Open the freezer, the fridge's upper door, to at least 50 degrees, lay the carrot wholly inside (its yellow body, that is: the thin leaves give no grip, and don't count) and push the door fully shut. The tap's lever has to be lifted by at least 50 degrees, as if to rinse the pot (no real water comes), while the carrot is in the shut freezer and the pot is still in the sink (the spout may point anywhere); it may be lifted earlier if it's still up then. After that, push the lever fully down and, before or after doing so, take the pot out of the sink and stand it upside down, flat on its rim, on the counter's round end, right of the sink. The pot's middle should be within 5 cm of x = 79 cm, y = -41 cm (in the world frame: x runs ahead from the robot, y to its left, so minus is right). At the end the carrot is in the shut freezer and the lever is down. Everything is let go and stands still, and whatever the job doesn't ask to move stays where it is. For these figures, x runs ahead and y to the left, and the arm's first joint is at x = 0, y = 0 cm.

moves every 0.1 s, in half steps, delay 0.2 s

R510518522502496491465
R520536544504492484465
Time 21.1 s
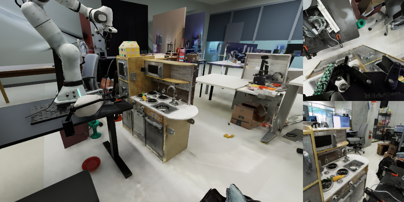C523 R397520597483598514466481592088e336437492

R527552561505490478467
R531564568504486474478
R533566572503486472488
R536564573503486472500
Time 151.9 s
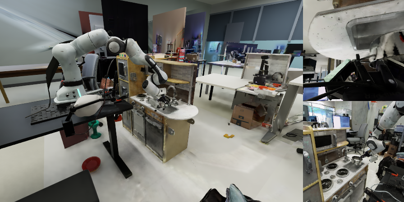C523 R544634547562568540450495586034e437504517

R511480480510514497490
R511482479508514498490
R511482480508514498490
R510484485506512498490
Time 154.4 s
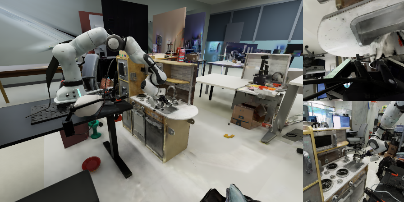C523 R545630542567564538461487591034e436501518

R512510505525522510490e502516501
R514510507530524511490e502520501
R519510508536528511490e503524503
R523512508540530512490e505528503
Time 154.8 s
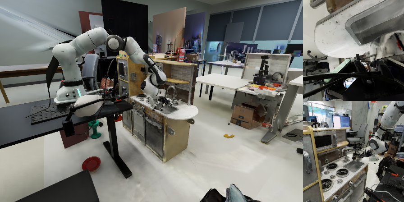C523 R546630543568563539470476592034e436501518

R527512507543534513490e505532505
R529514509545536515490e503536505
R532514512547538514490e504540507
R535514514552538515490e504542507
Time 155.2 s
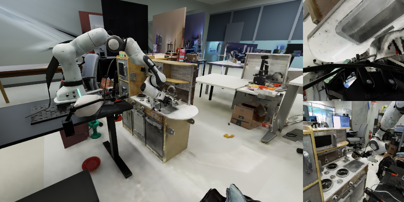C523 R547631544569559541486455588034e437502518

R535514514556538516490e504544507
R537514513559540520490e504544507
R536514511561540521490e504546507
R538512511561540521490e504546507
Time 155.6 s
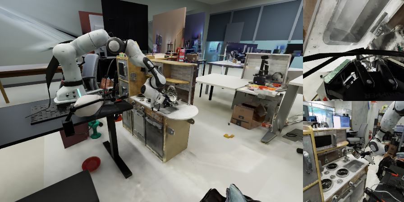C523 R550631546572554543506432573034e437505518

R537512513563540521490e502548508
R537512513566540522490e502548508
R537512513568538523490e502548506
R536512511568538523490e502550506
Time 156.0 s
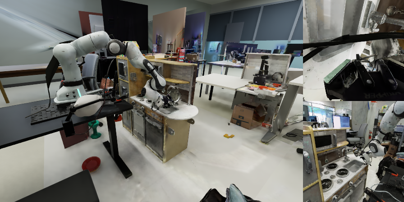C523 R553631548575548545527415545034e437509519

R536510509570536523490e500550506
R534510510570536523490e500550506
R532510510570534523490e500550506
R532510510571532525490e500550506
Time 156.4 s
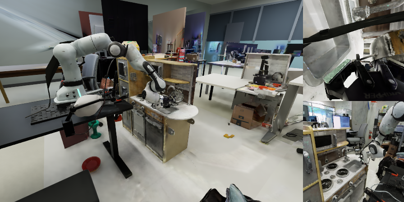C523 R556631550578541547544410507034e437513519

R532510510570530523490e497550505
R532508510570528523490e497550505
R529508509568526523490e497550505
R527508509566524522490e497548505
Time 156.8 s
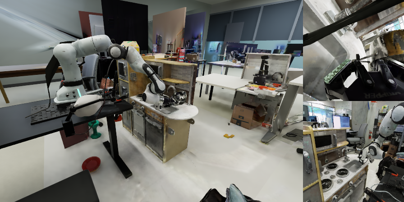C523 R559631551581535548553421468034e437516520

R525508508564522522490e497548505
R525508508563520521490e495546503
R523508508561520519490e495546503
R523508508557518518490e495546503
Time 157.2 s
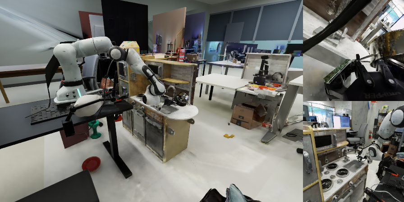C523 R561630552583528549555443439034e437520520

R520508507554516517490e495544503
R520506507550514516490e494542502
R518506506545512515490e494540502
R518506506542510512490e494538502
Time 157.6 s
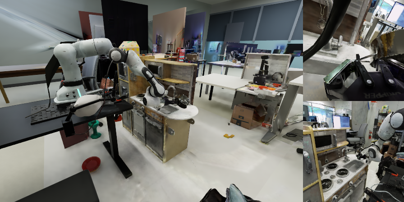C523 R563630553584523549554469422034e437523521

R516506504538508511490e494536502
R513508503531508508490e494536502
R513510503527506507490e496532501
R511508503520506505490e496530501
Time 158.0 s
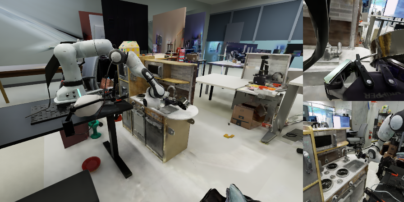C523 R564629554585519549552487415034e436525521

R511508503516504504490e496528499
R511508501509502502490e496526499
R511508501506502500490
R508510500
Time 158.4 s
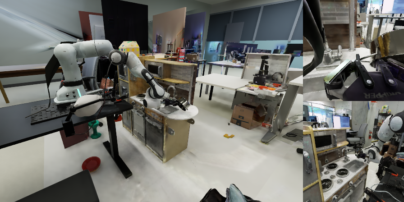C523 R564629554586517549550498413034e436526521

R508510500
R506510500
R506508500
R504504499
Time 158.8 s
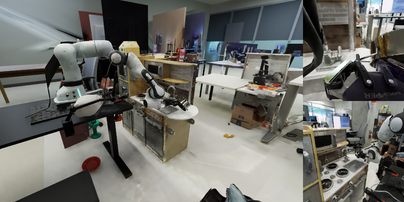C523 R565630554586516549550500413034e436527521

hold
hold
hold
hold
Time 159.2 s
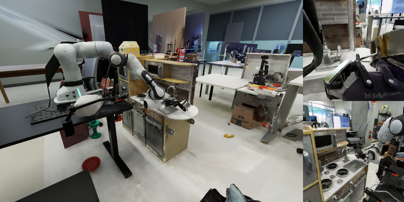C523 R566630554586515549549501413034e436529521

hold
R503510503
R508518506
R511526510
R513530509e491554475
R513530509e490558472
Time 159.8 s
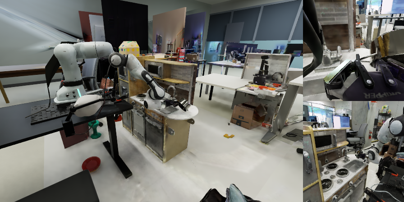C523 R566631555586515549549501413034e436531521

R512520505
R517514495
R517514493
R516516498
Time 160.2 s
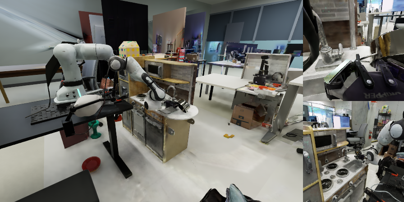C523 R567634557586516549549503413034e434537520

R513516503
R509516502e487544483
R504516499e491534482
R502514493
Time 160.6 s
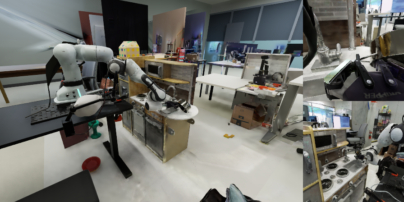C523 R569635557586515549549501413034e433541519

R501514489
R499514490
R497514490
R496514491
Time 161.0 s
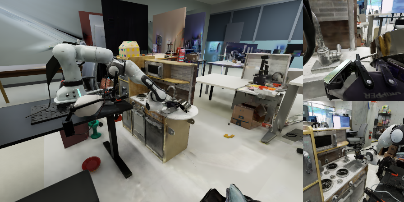C523 R570635558586514549550502413034e432544517

R496514491
R496512493
R495512495
R493512498
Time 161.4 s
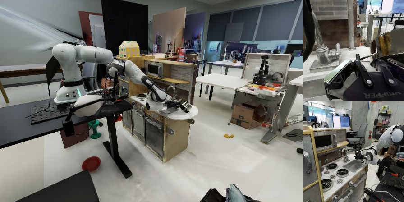C523 R570636557586515549549500413034e432545517

R493512498
R493510498
R493510498
R493510498
R493510498
R493510498
R493510498
R493510498
R493510498499500502536
R493510498499500502536
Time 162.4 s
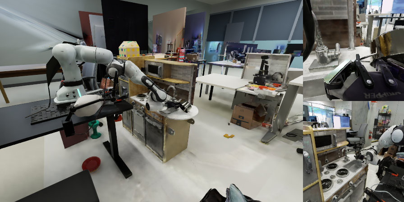C523 R570636557586515549549500413034e432545516

R493510498499500504536
R502494506502498499527
R500500500500500500518
R500500500500500500508
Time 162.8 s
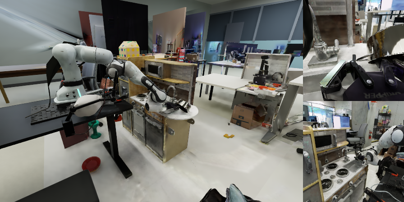C523 R569639555586518548548500412057e432546516

hold
R501496502
R501494504
R502494506
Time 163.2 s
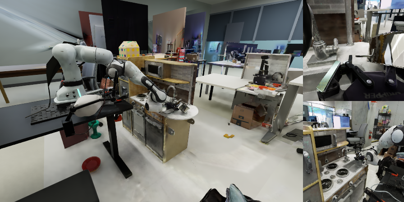C523 R569639555586519547548501412070e432546516

R490500503495496505500
R482506503491496513500
R476508502488494518500
R485494504493494512500
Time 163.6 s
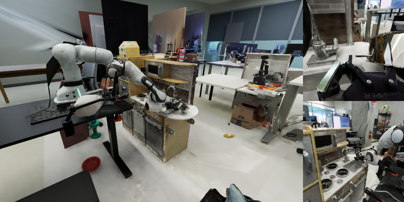C523 R568641554586520547548501412070e432546516

R491480506494496510500
R495474505496496509500
R493478506496496509500
R491478504496496509500
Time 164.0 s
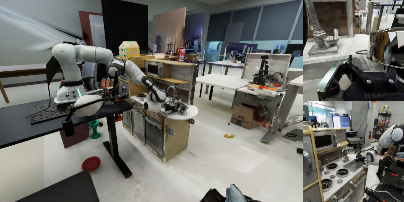C523 R565645553584528546548500412070e433544516

R491480504497496511500
R493476506498496509500
R498470509499496504500
R503468510
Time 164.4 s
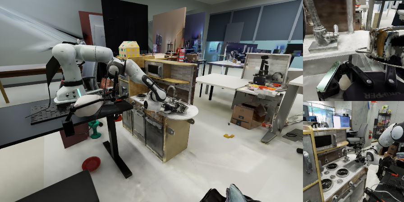C523 R563647552583533545548500412070e434541516

R504468509
R504468509
R506468509
R504470509
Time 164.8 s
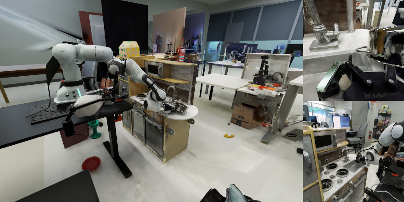C523 R562647552582535545548500413070e434540517

R502478508
R498490507
R495500505
R495506503
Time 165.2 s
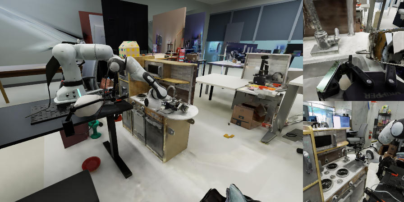C523 R564643553582535546549500413070e435536517

R499506502
hold
R504500501
R504500501
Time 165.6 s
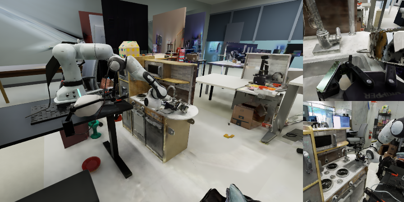C523 R562643553581536546550500413070e435535517

R504500499
hold
hold
R504502499
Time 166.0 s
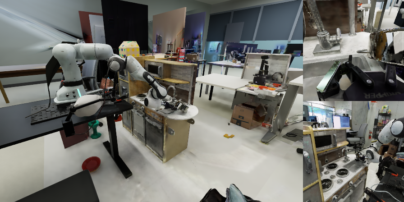C523 R563643554581535547550500413070e435535517

R504502499
R504502499
R504502499
R504500499
R504500499
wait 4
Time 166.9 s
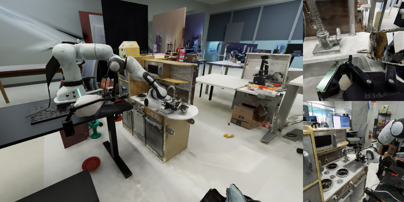C523 R563643554581534547550500413070e435536517

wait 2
R492510492496502507500
R486522485493502512500
R476528479491502515500
R472530479491502515500
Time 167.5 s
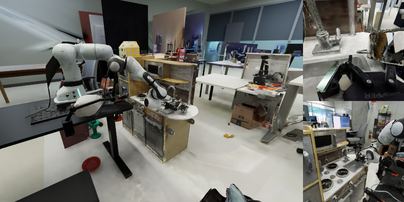C523 R563644553581535547550500413070e435536517

R460524475491500513500
R451520472493500512500
R440512468491500513500
R435500465491500513500
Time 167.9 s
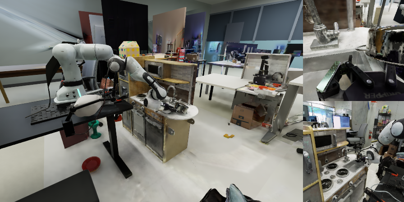C523 R560648551580539545549501413070e435536517

R424496462491500513500
R418492462491500513500
R413450461491500515500
R411410461490500515500
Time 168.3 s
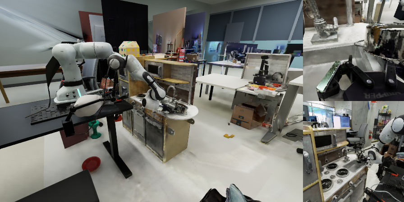C523 R556649547579543544549500413070e437530515

R427410474493500512500
R443422486494500508500
R451450494495500505500
R454474500495498503500
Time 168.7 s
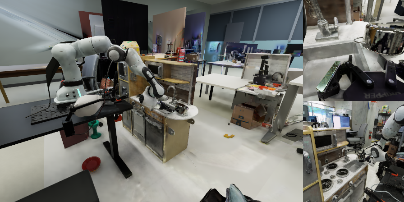C523 R550642542577548543549501413070e438517513

R461488500
R467488500
R473490501
R475496500
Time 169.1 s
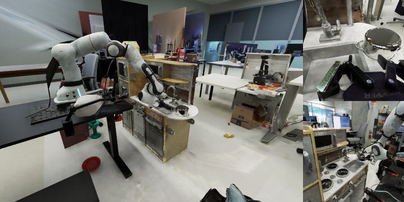C523 R547638542576549543549500413070e438510513

R477504498
R482510496
R491510496
R498508499
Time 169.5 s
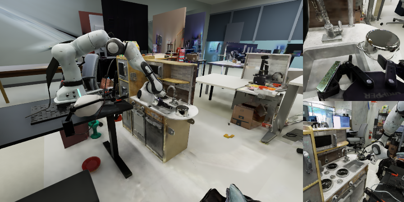C523 R545636542576550543549499413070e438506513

R502504501
R505502503
R505502503
R506502500
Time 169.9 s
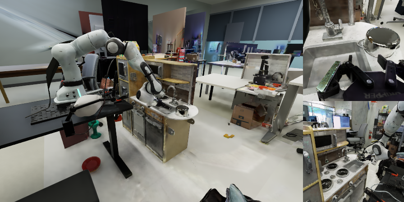C523 R543637542575550543549500413070e438506512

R506502500
R506502500
R506502500
R506502500
R504504499
R502504499
R502506499
R500506500
R500506500
R500506500
R500506500
hold
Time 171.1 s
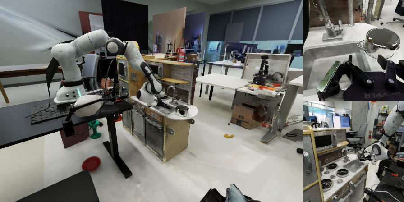C523 R544637542576550543549500413070e438506512

hold
hold
hold
hold
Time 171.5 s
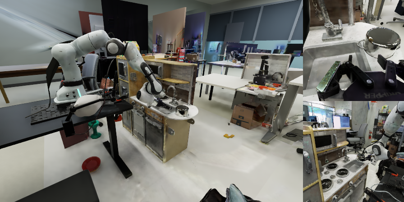C523 R544637542576550543549500413070e438507512

hold
hold
hold
hold
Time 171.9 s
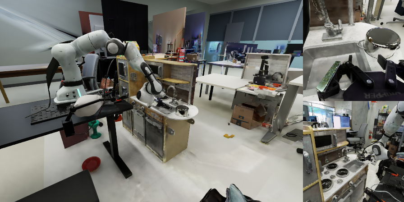C523 R544637542576550543549500413070e438507512

done
